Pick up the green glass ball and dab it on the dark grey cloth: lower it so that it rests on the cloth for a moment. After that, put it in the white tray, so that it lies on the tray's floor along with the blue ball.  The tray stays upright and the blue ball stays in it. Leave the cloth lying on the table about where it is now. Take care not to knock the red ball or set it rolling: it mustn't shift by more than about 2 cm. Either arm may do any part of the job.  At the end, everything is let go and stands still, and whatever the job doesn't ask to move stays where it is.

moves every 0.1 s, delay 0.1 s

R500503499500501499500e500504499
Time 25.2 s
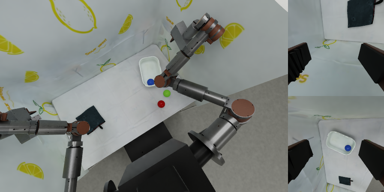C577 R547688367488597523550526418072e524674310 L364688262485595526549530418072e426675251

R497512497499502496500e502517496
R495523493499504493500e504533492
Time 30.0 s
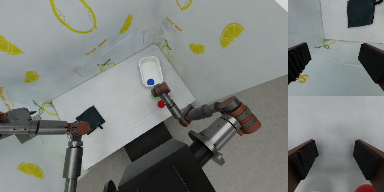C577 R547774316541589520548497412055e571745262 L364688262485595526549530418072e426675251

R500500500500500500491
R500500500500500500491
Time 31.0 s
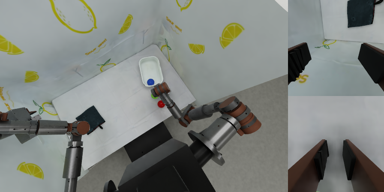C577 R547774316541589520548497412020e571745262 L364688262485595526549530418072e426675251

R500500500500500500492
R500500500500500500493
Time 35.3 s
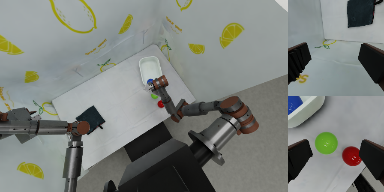C577 R526757313519598509592486462072e556737270 L364688262485595526549530418072e426675251

R488499500494480507500e499500504
R491498500496485505500e499500504
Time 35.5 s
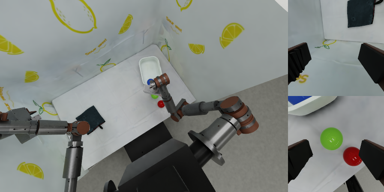C577 R523757313512599507597489480072e556737271 L364688262485595526549530418072e426675251

R495499501498491502500e499499503
R498499501499497501500e500500501
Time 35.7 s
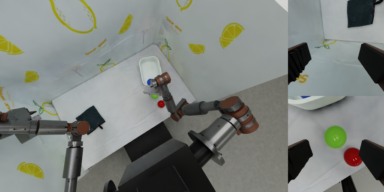C577 R522756313509599505599492489072e556737271 L364688262485595526549530418072e426675251

hold
hold
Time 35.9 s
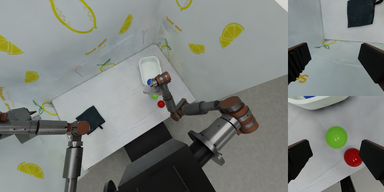C577 R521756313508600505599492491072e556737272 L364688262485595526549530418072e426675251

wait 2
R501516501e508505493
R504545502e521514481
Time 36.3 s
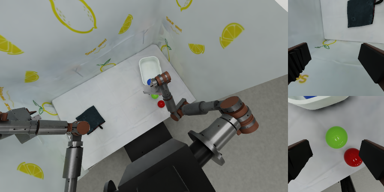C577 R521757313508600505599493491072e557738271 L364688262485595526549530418072e426675251

R507550499e524514479
R506525496e512507489
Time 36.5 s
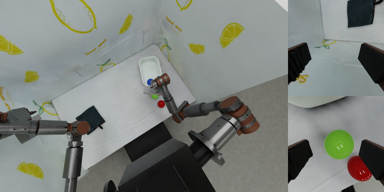C577 R522767314507600506599493491072e560740267 L364688262485595526549530418072e426675251

R502505498
hold
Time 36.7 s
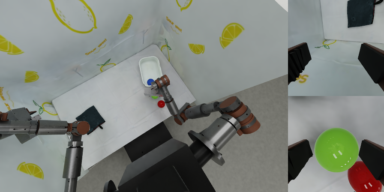C577 R523771313508600505599492492072e563741265 L364688262485595526549530418072e426675251

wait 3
R500502500
R500503500e510505512
R501502500e512506515
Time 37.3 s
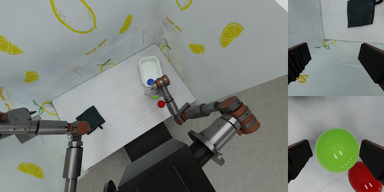C577 R523772313508600505599493491072e563742266 L364688262485595526549530418072e426675251

R502502502
R501502501501499499500
